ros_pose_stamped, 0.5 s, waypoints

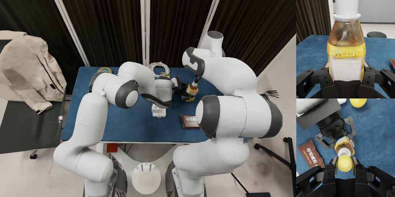R 489 -322 242, -1 0 -100, 92 -39 -1, 27. L 489 -321 94, 9 -93 -34, -99 -10 0, 53. Camera -152 -9 1118, 50 -1 -87, -2 -100 1
right_pose: {position: {x: 0.4890, y: -0.3224, z: 0.2421}, orientation: {x: -0.834, y: -0.552, z: 0.003, w: 0.002}}
right_gripper: {position: 0.0275}
left_pose: {position: {x: 0.4886, y: -0.3215, z: 0.0939}, orientation: {x: 0.608, y: -0.550, z: 0.425, w: 0.385}}
left_gripper: {position: 0.0527}

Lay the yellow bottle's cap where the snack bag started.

right_pose: {position: {x: 0.4890, y: -0.3224, z: 0.2541}, orientation: {x: -0.833, y: -0.553, z: 0.002, w: 0.001}}
right_gripper: {position: 0.0004}
left_pose: {position: {x: 0.4867, y: -0.3174, z: 0.0939}, orientation: {x: 0.609, y: -0.550, z: 0.423, w: 0.385}}
left_gripper: {position: 0.0848}
